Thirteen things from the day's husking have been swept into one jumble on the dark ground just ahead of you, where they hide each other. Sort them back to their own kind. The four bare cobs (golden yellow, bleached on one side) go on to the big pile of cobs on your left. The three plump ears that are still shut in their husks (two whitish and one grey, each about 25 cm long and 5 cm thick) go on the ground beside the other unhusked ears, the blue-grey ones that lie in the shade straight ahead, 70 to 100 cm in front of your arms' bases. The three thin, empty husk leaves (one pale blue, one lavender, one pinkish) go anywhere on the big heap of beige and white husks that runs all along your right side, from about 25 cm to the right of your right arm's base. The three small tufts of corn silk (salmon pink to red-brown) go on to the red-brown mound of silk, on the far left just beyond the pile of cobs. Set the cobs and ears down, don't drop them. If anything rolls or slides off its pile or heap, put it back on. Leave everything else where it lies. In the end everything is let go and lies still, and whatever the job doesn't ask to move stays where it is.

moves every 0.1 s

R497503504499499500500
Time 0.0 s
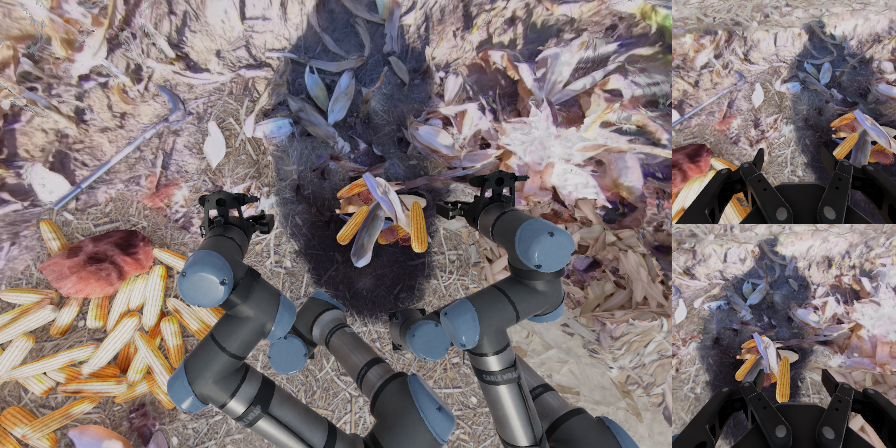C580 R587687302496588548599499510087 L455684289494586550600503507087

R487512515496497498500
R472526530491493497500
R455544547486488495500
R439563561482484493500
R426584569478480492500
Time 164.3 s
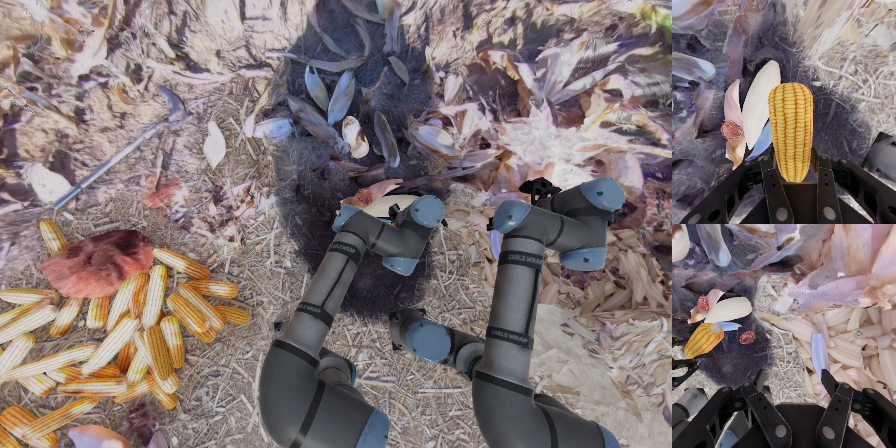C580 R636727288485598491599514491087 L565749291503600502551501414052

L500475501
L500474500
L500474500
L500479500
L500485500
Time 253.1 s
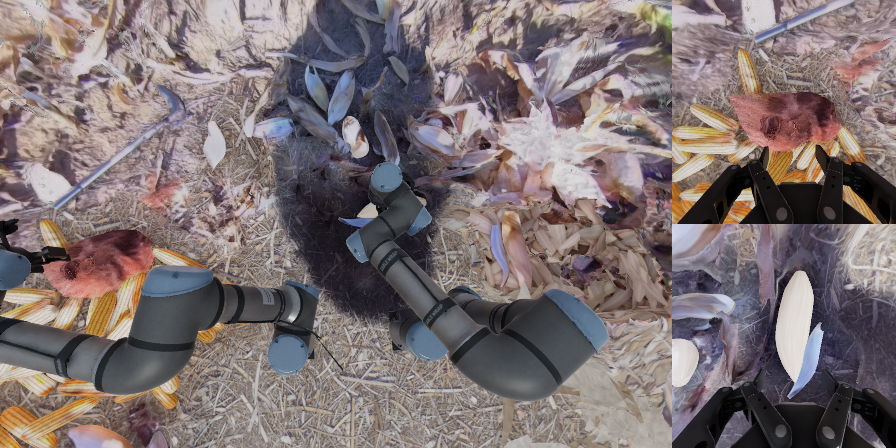C580 R549762316510599502525500403087 L308734260500600500591500542074

hold
hold
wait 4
R500505500501499498500
R499511500501499496500
R499517499501499495500
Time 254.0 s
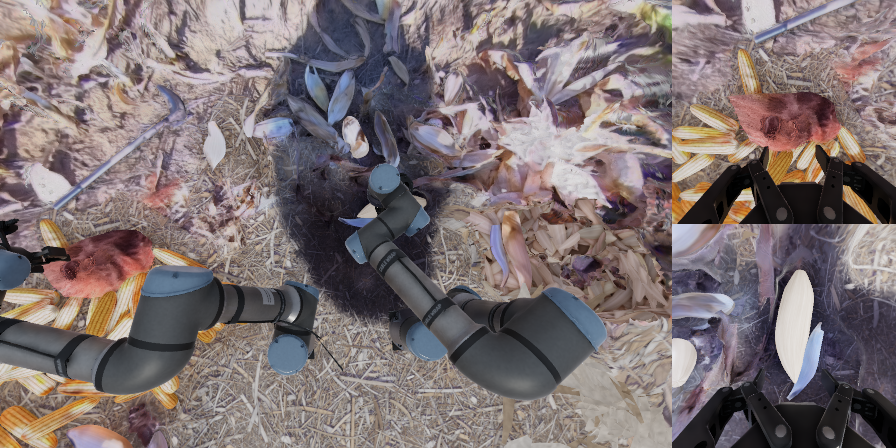C580 R549763316511599503525500403087 L308734260500600500591500542074

R498521499502499494500
R498523499502499494500
R498518499502499495500
R498518499501499495500
R498519499501499494500
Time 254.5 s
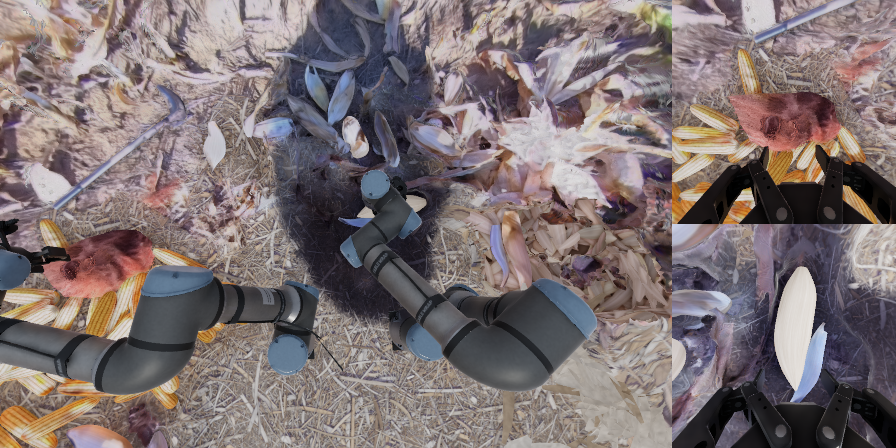C580 R549769316517598505526500403087 L308734260500600500591500542074

R498521499501498494500
R498523499502498493500
R498523499502498493500
R498518500502499495500
R500518500501499496500
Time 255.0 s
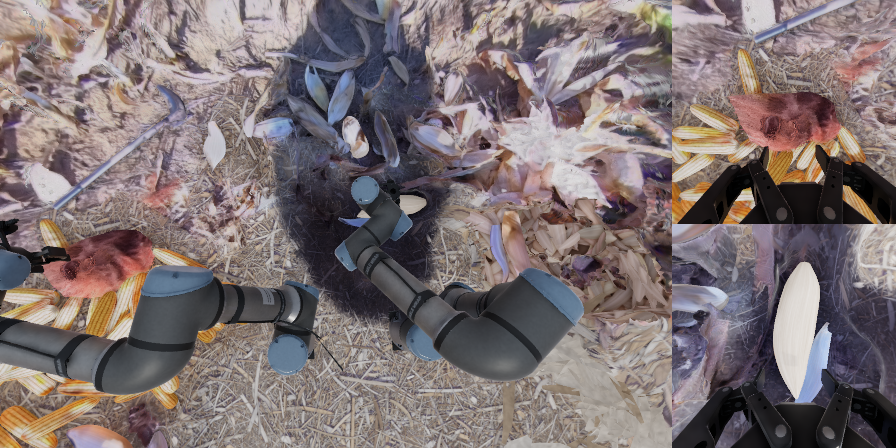C580 R548776315523597507528500404087 L308734260500600500591500542074

R502519501
R504521501
R505522502
R506523502
R507523502
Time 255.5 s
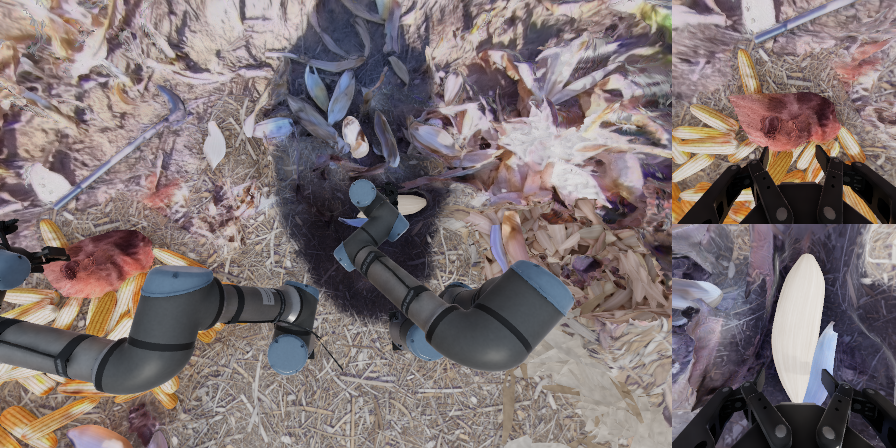C580 R549782316525597507528500404087 L308734260500600500591500542074

R506520502
R505516501
R504512501
R503510501
R503509501
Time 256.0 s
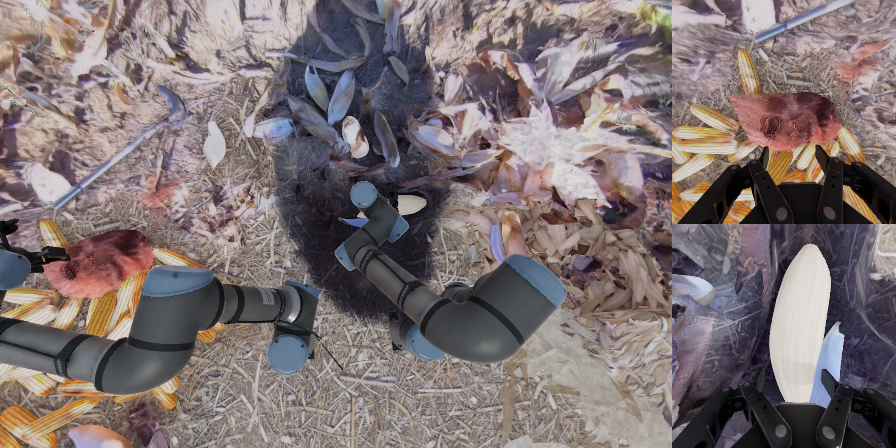C580 R550787316525597507528500404087 L308734260500600500591500542074

R503509501
R502504500
R500500500
R499497500500500500490
R499495500500500500490
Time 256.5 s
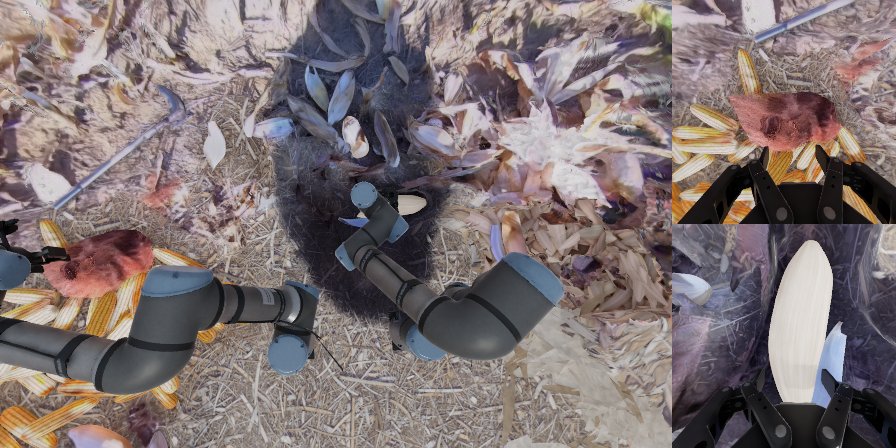C580 R551788316525597507528500404087 L308734260500600500591500542074

R499494500500500500481
R498493501500500501481
R498493501500500501479
R498494501500500501481
R498495500500500501460
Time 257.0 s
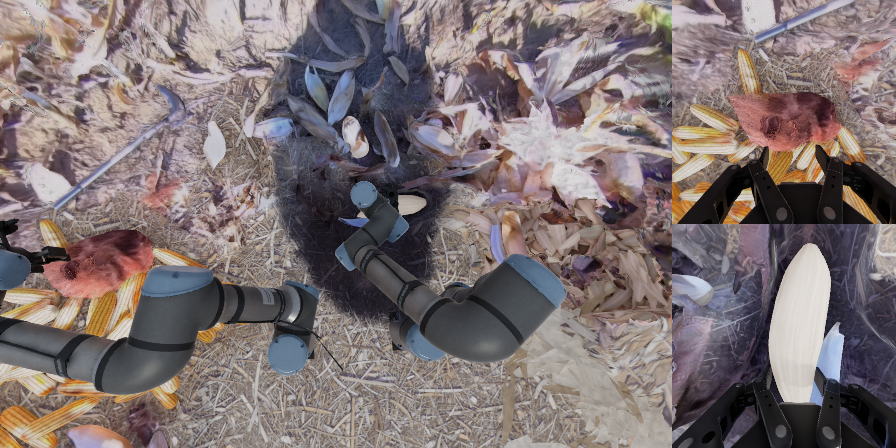C580 R551787316525597507528499404065 L308734260500600500591500542074

R498496501500500500460
R499497501501500500460
R499497501501500500460
R499498501501500500460
R499498501
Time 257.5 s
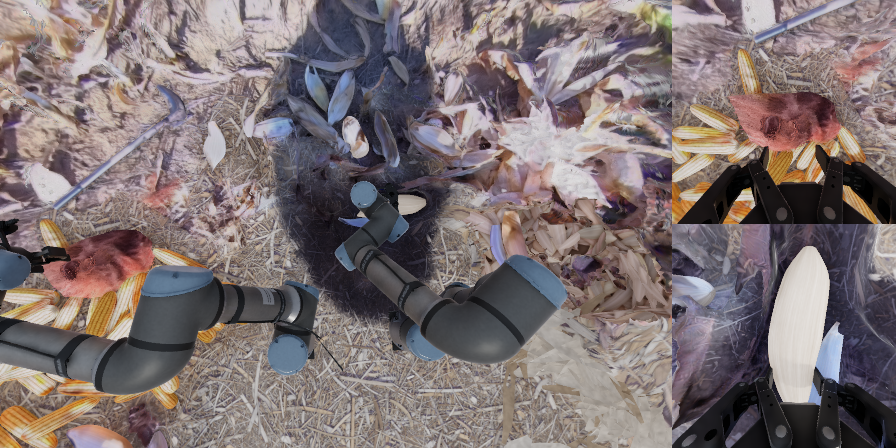C580 R550786316525597507528500404062 L308734260500600500591500542074

hold
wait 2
R499495499
R497489498
R496484498
R495479498
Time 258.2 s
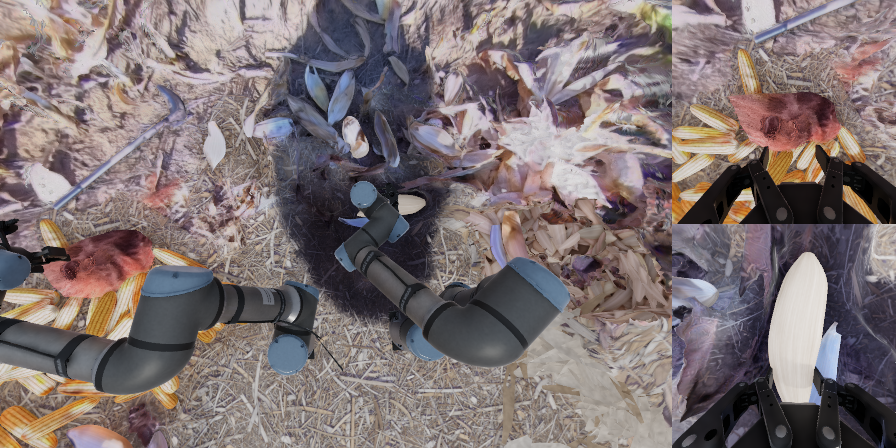C580 R550784316525596508528500404062 L308734260500600500591500542074

R494477498
R494476497
R493476497
R495482497
R497482499
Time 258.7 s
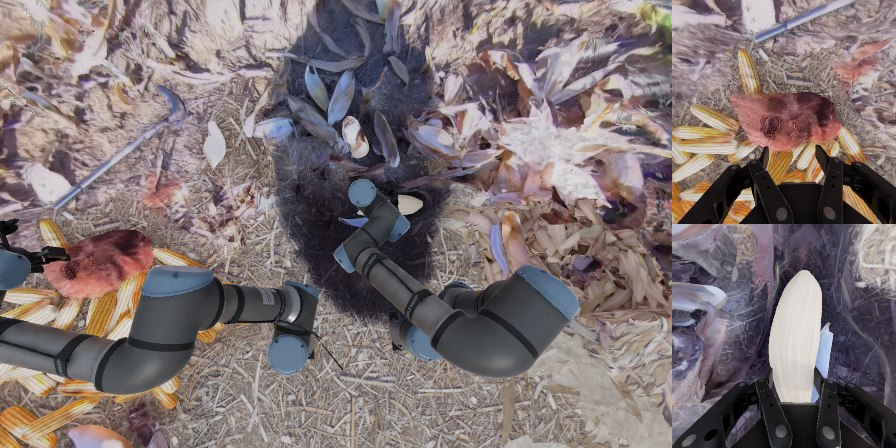C580 R548777315525596508528500404062 L308734260500600500591500542074

R499481500
R500479501
R501477501
R501476502
R502476502
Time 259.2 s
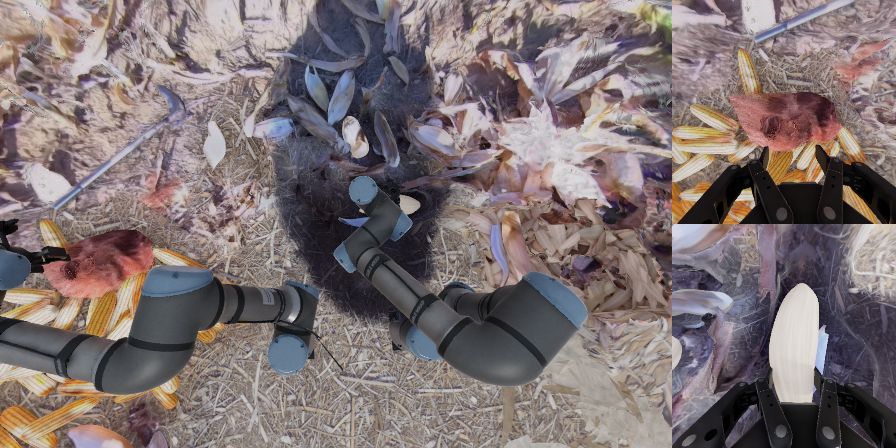C580 R548771315525596508528500404062 L308734260500600500591500542074

R502479502
R502479502
R502478502
R502477502
R502476502
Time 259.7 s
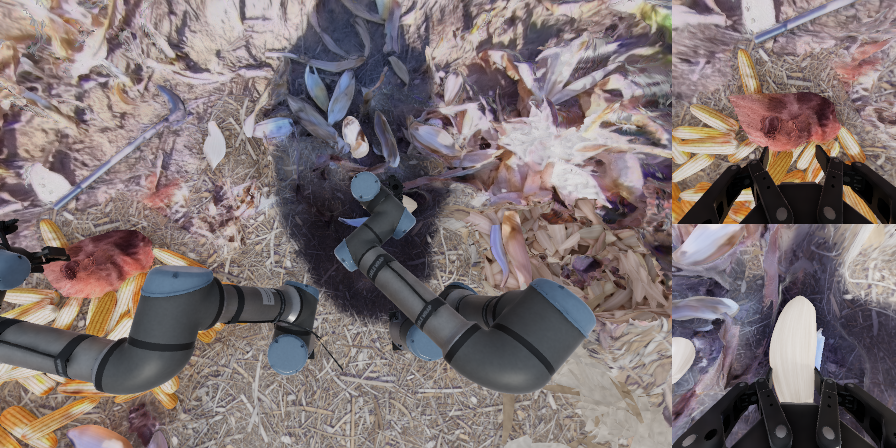C580 R549764316525596508528500404062 L308734260500600500591500542074

R502476502
R502475503
R502479502
R502479502
R502479502
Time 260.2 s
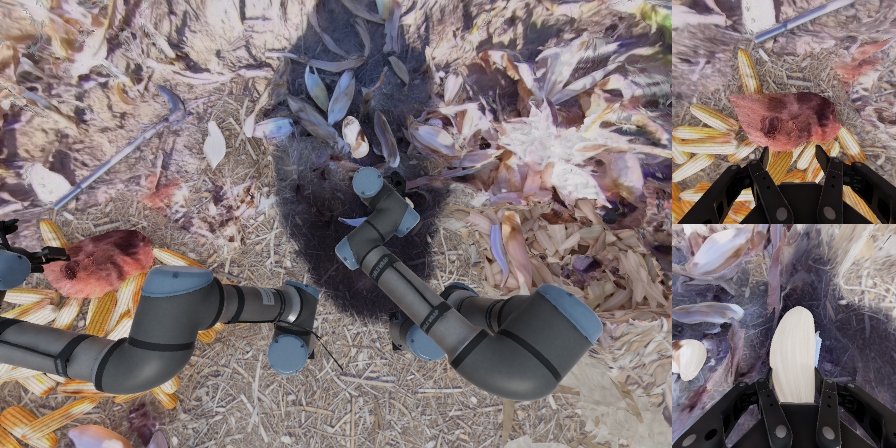C580 R549757317525597508528500404062 L308734260500600500591500542074

R502477502
R502476503
R502475503
R503475503
R502479502
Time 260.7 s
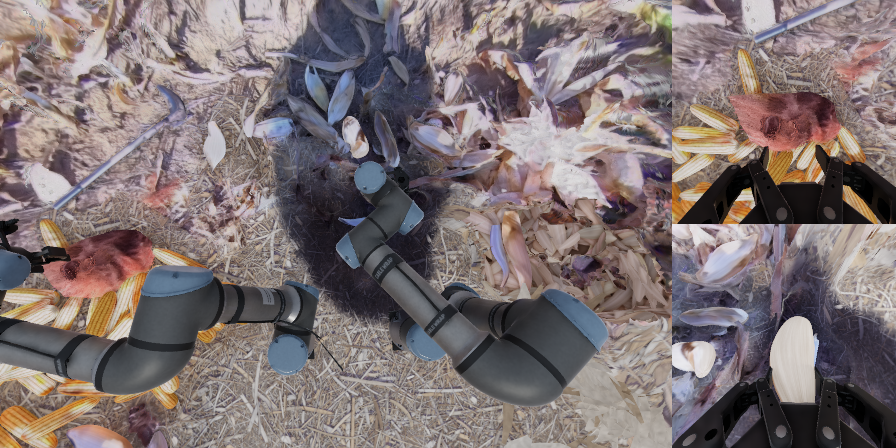C580 R550750317525597508528500404062 L308734260500600500591500542074

R502485502
R501491501
R501495501
R501497500
hold
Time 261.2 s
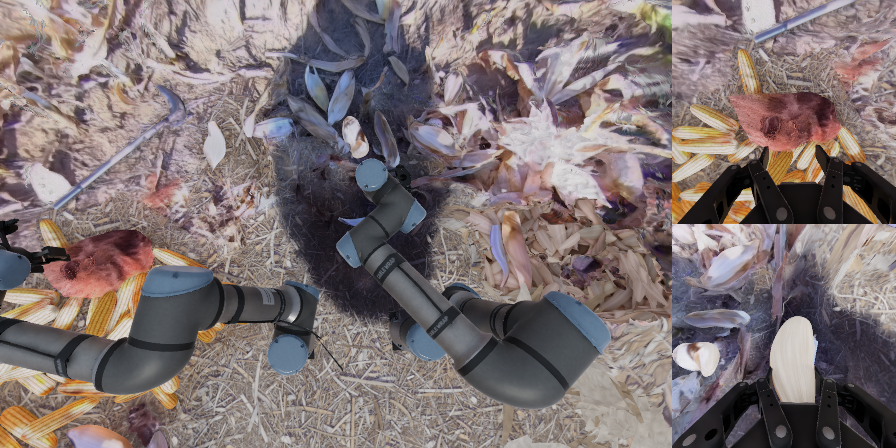C580 R550747317525597508528500404062 L308734260500600500591500542074

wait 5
R496505500
R492510499499501501490
R488515498
R485519497
R484520497499501502490
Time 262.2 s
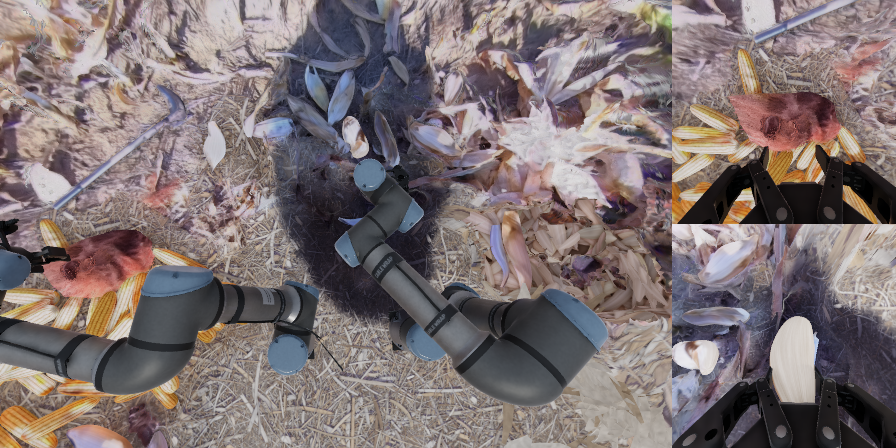C580 R548749317524597507528500404062 L308734260500600500591500542074

R487517497
R487517497
R487517497
R486519497
R485520497499501501490
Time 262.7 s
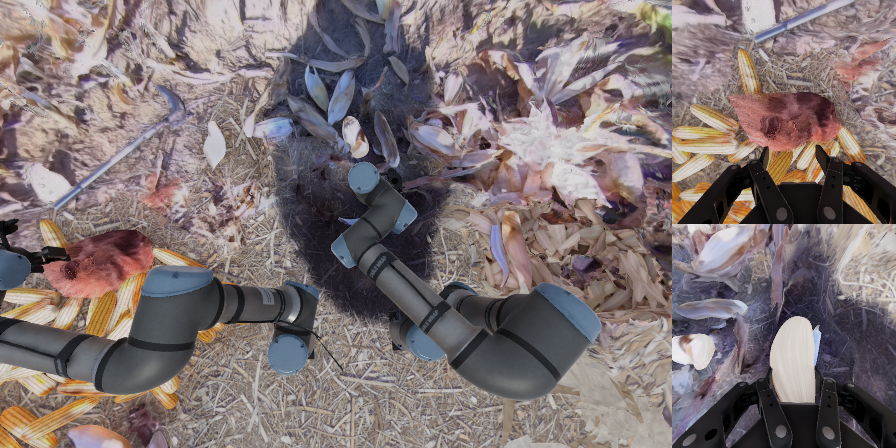C580 R544754317523597507527500404062 L308734260500600500591500542074

R484521497
R488518497
R491519497
R493521496499501501490
R494523496
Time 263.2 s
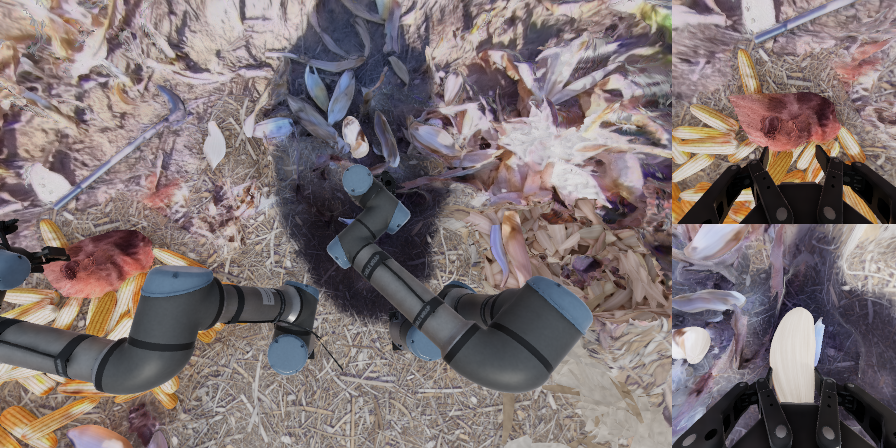C580 R540759316522597506526500404062 L308734260500600500591500542074

R493525496
R494522497
R494523497
R494523497500501501490
R494524497
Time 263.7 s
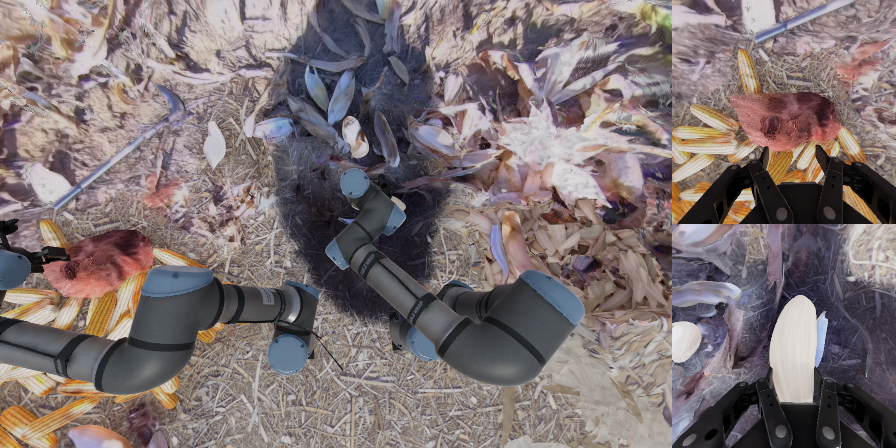C580 R538765316521598506526500403062 L308734260500600500591500542074

R493525497
R494522497
R496522497499501500490
R498521497
R500521498
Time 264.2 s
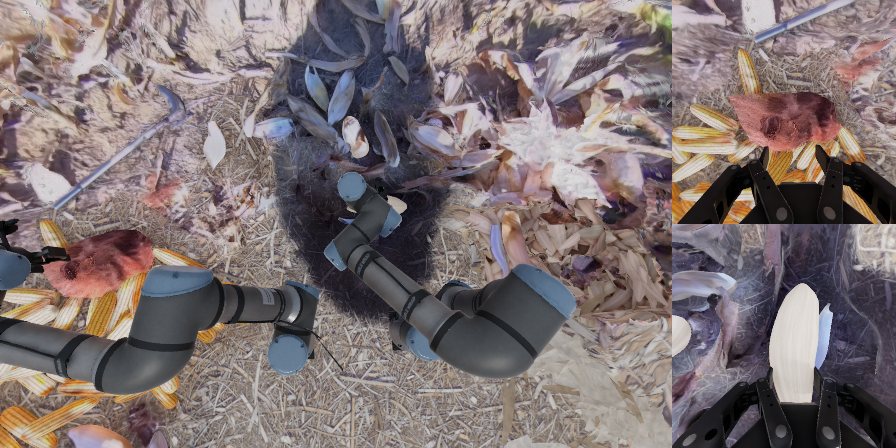C580 R536771316520598506525501403062 L308734260500600500591500542074

R502521498499502499490
R502520498
R503518498
R503517498
R502515498
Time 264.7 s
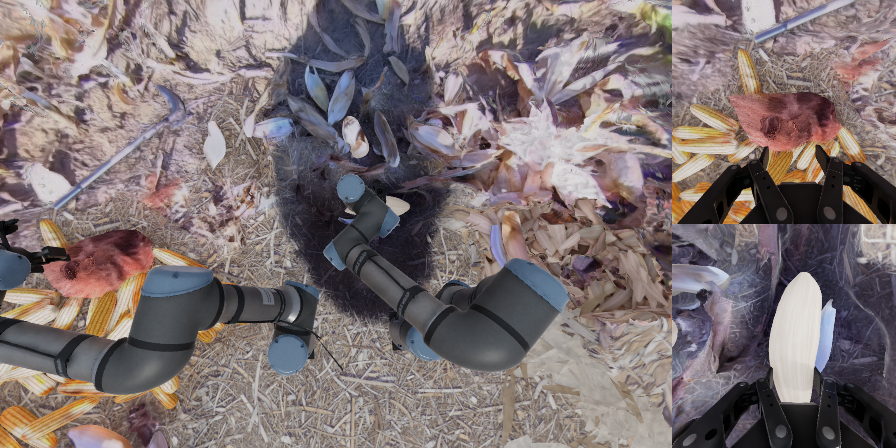C580 R536776315520598505524500403061 L308734260500600500591500542074

R502514498
R502513499
R502512499
R502510499
R502509499
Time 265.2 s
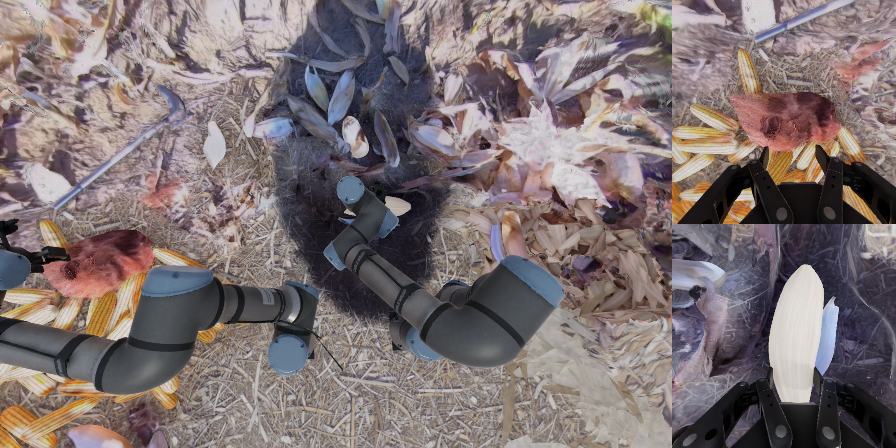C580 R536779315520598505524500403061 L308734260500600500591500542074

R502508499
R502508499
R502507499
R502507499
R502507499
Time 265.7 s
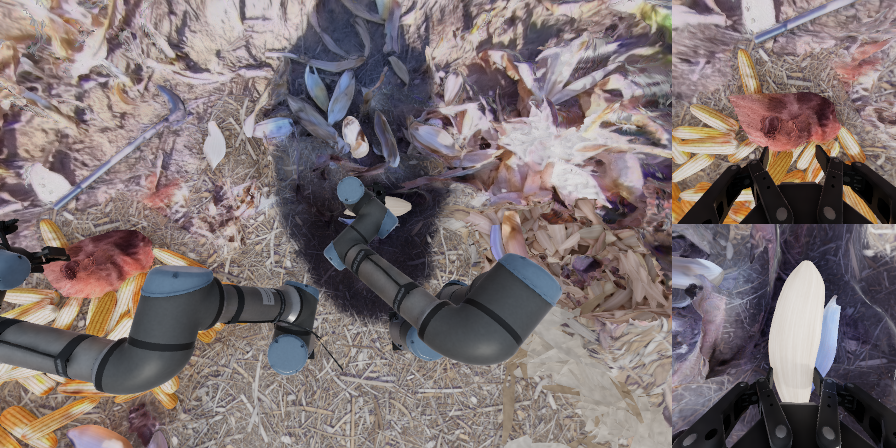C580 R537781315520598505523500403061 L308734260500600500591500542074

R502506499
R502506499
R502506499
R502506499
R502506499
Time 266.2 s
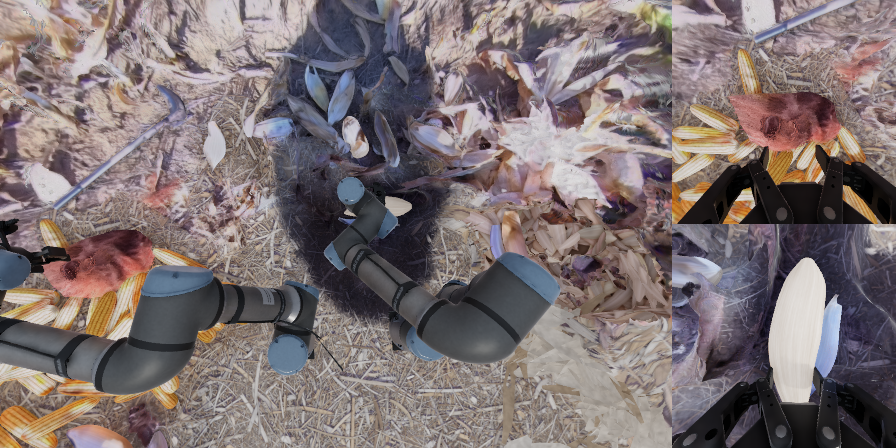C580 R537782315520598505523500403061 L308734260500600500591500542074

R502506499
R502506499
R502507499
R502506498
R502505498500501500526
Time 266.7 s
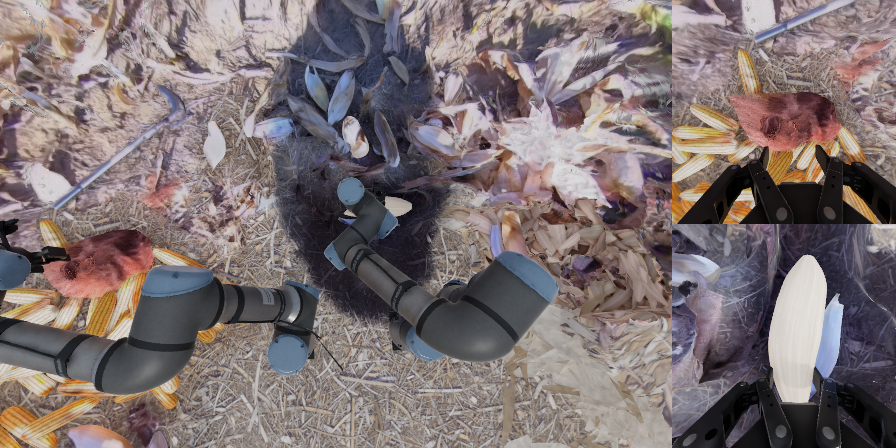C580 R537783315520598505523500403061 L308734260500600500591500542074

R501504498500501500526
R501503499500501500526
R501503499500501500526
R501503499500500500522
R501503499500500500505
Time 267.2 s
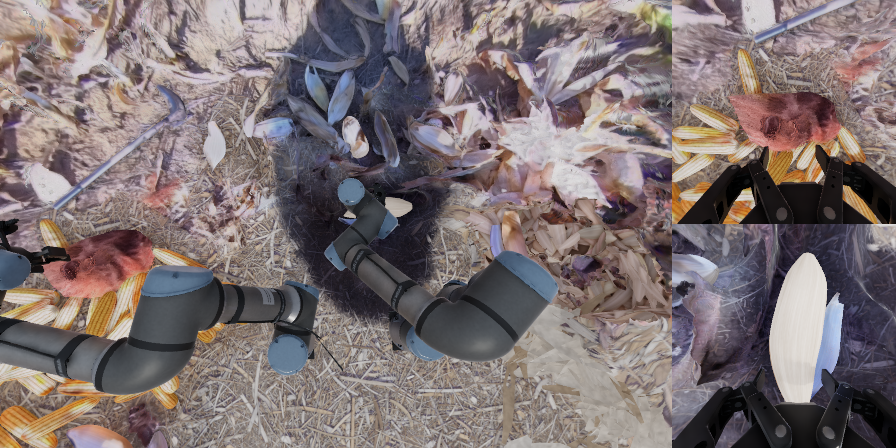C580 R537784315520598505523500403087 L308734260500600500591500542074

R501502499
hold
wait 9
R505500502500503499500
R511500503500506499500
R517500504500509498500
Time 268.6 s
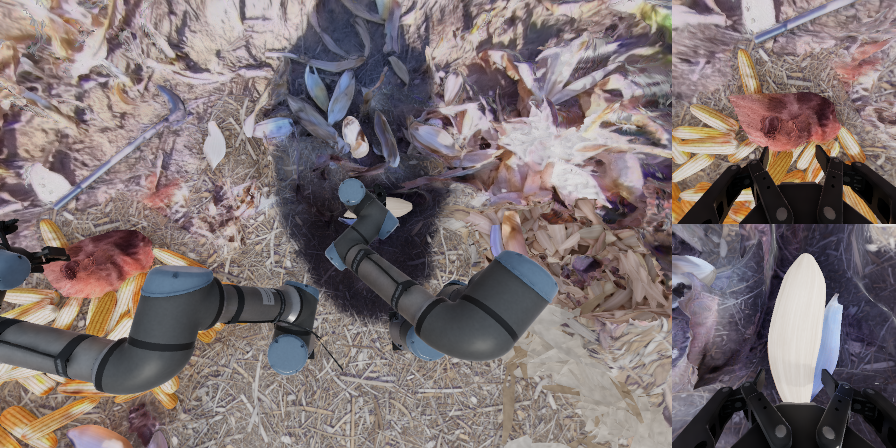C580 R538784315521598505521500402087 L308734260500600500591500542074

R518501504500509498500
R520502504500508498500
R522503503500507499500
R523503503500507499500
R523503503500506500500
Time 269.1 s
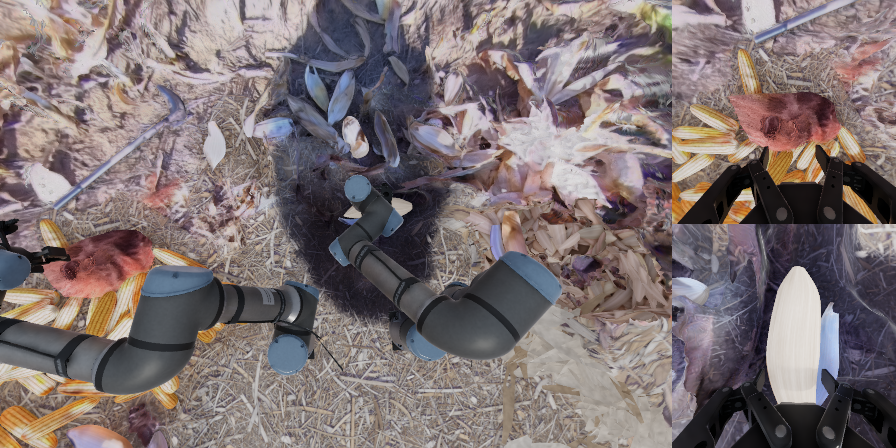C580 R544785316522597503513500401087 L308734260500600500591500542074

R518505502500504500500
R512507501
R507509500
R504510500
R502507500
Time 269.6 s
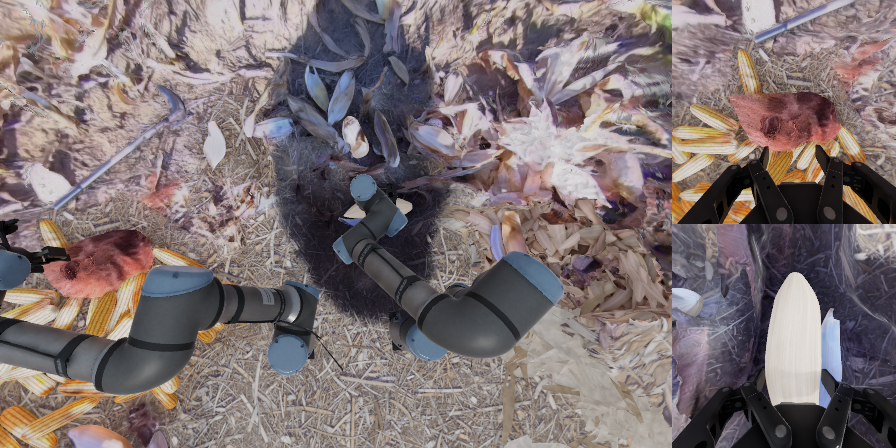C580 R548786317522597502510500401087 L308734260500600500591500542074

R501503499
R500499499500500500490
R500497499500500500490
R499496499500500500481
R499495499500500500481
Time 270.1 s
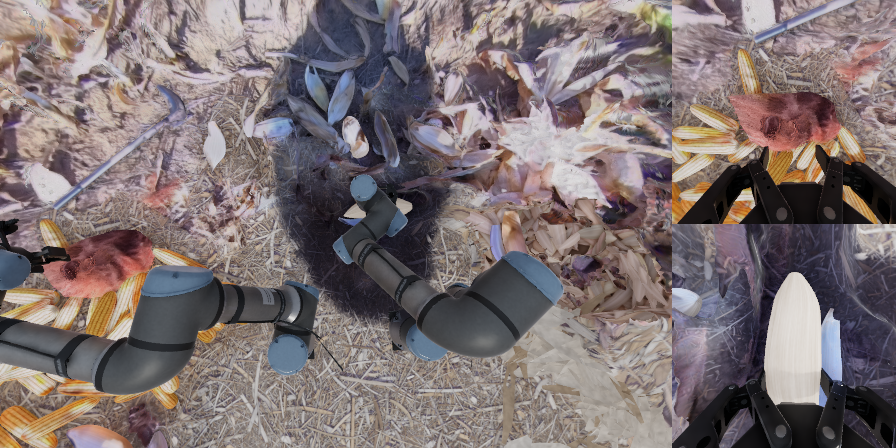C580 R548786317522597502510500401078 L308734260500600500591500542074

R498495500500500500479
R498495500500500500481
R498496500500500500460
R499497500500501500460
R499498500500501500460
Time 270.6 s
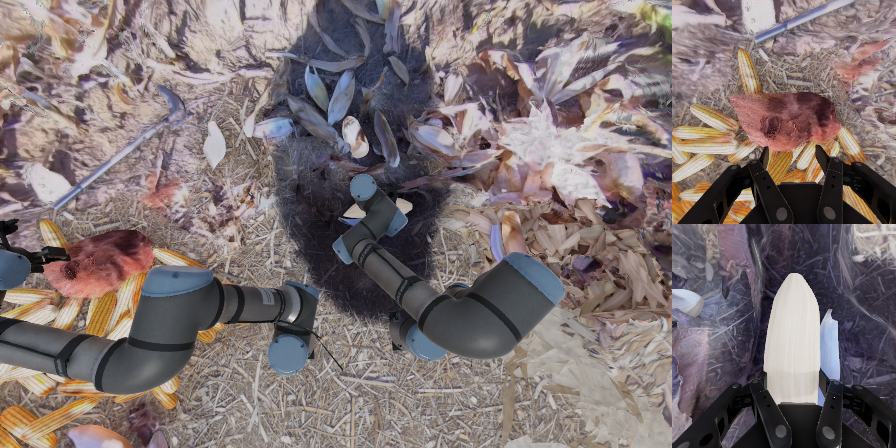C580 R548785316523597502510499401073 L308734260500600500591500542074

hold
hold
hold
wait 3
R500494500
R501488500
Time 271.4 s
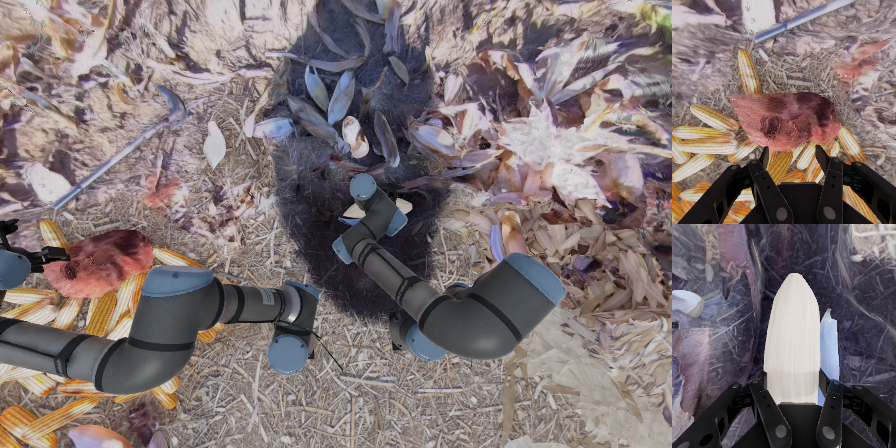C580 R548785317522597502509500400073 L308734260500600500591500542074

R501483500
R501479500
R501477501
R502476501
R502479501
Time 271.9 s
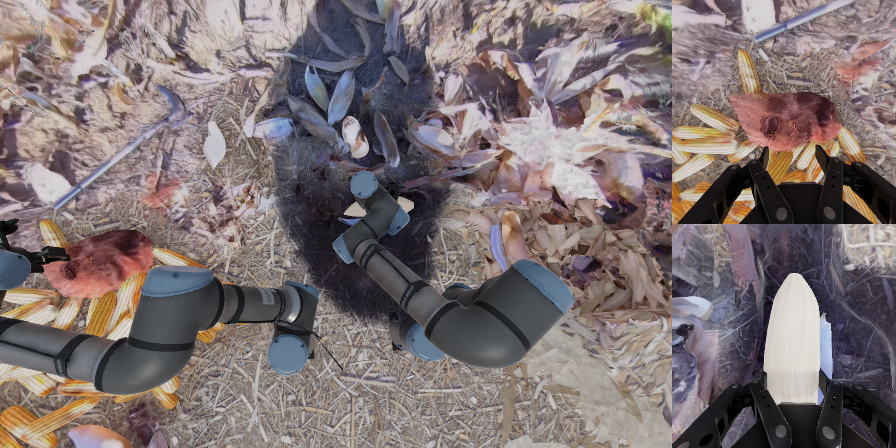C580 R548779317522597502509500400073 L308734260500600500591500542074

R502479501
R503479501
R503478502
R503477502
R503476503
